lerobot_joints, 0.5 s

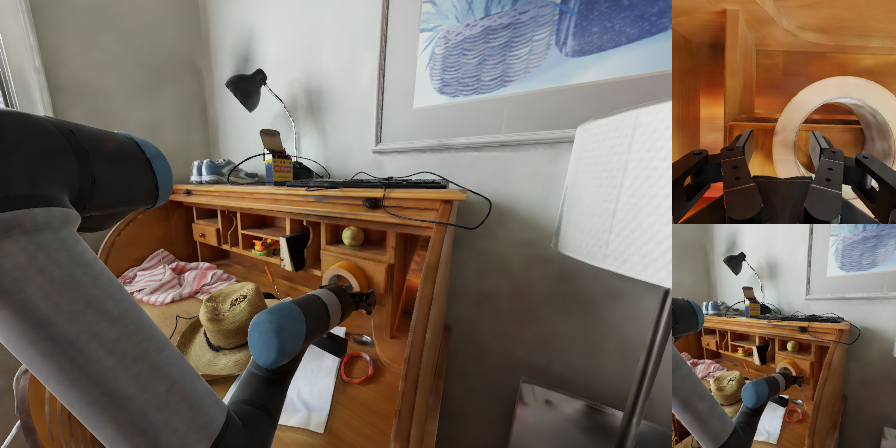R joints -242 -33 88 -211 -31 159, 654 -482 164, 98 0 -21, 0 100 0, 50. Camera 196 -695 436, 83 52 -19, 53 -85 1
{"j1.pos": -241.6, "j2.pos": -32.8, "j3.pos": 88.4, "j4.pos": -211.4, "j5.pos": -30.8, "j6.pos": 158.9, "grip.pos": 59}

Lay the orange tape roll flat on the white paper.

{"j1.pos": -241.5, "j2.pos": -33.0, "j3.pos": 88.7, "j4.pos": -211.7, "j5.pos": -31.0, "j6.pos": 159.0, "grip.pos": 0}
